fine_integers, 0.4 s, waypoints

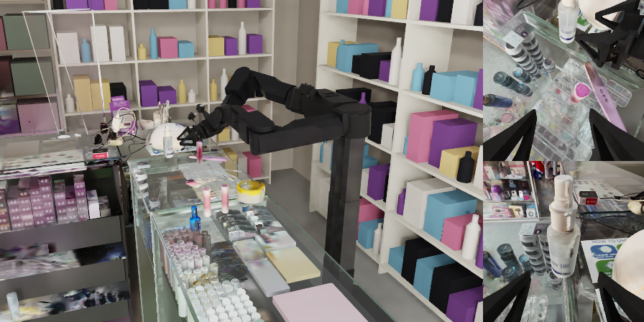R 532 -386 72, 95 -8 -31, -8 -100 0, 73. L 478 -205 137, 39 -56 -73, -82 -57 0, 57. Camera 987 1688 742, -32 -88 -34, -94 34 0
53225,-38615,7209,25041,-992,18086,7264,47832,-20527,13683,23480,-12246,9269,5665

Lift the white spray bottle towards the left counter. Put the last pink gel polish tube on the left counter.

53221,-38614,7196,25025,-977,18084,7230,46390,-23180,12283,23561,-12299,9119,5798
